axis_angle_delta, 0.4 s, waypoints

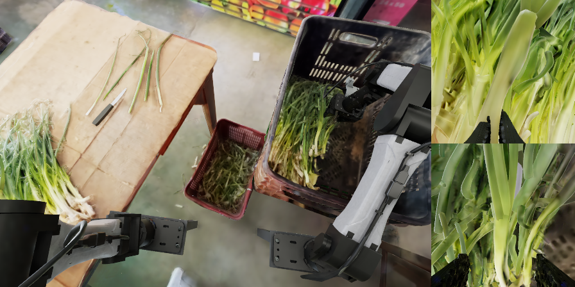R 460 -355 -92, 4 19 -98, -21 -96 -19, 51. L 3 541 98, 25 60 -76, 93 -38 0, 7. Camera 55 5 615, 34 9 -94, 11 -99 -5

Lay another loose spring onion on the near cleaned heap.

right position: 0.4 0.1 -0.1; rotation: 0.73 -0.49 0.48 3.0; gripper: 5.1
left position: 0.2 0.9 0.7; rotation: 0.32 -0.48 -0.82 2.7; gripper: 0.0
